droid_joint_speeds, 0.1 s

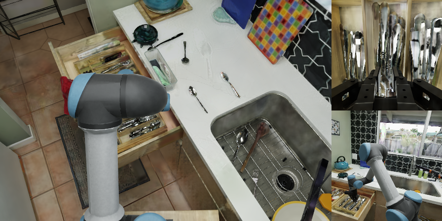R joints -182 -45 105 -143 -93 244, 575 99 -129, -11 -6 -99, 91 40 -13, 18. Camera -91 -41 1058, 51 -1 -86, -2 -100 0

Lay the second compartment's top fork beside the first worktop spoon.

[0.00, 0.02, 0.00, -0.02, 0.00, 0.00, 0.79]
